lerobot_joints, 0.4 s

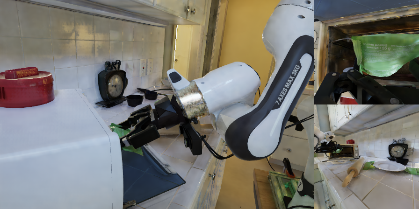R joints 35 0 -7 -154 4 216 -3, 545 265 131, 80 37 -47, -43 90 -2, 78. Camera 322 640 352, 30 -90 -30, -94 -33 6
{"j1.pos": 34.5, "j2.pos": 0.1, "j3.pos": -7.2, "j4.pos": -153.5, "j5.pos": 3.9, "j6.pos": 216.3, "j7.pos": -2.8, "grip.pos": 89}

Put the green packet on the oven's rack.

{"j1.pos": 27.2, "j2.pos": 12.3, "j3.pos": -7.5, "j4.pos": -139.6, "j5.pos": -22.0, "j6.pos": 218.2, "j7.pos": 11.8, "grip.pos": 44}
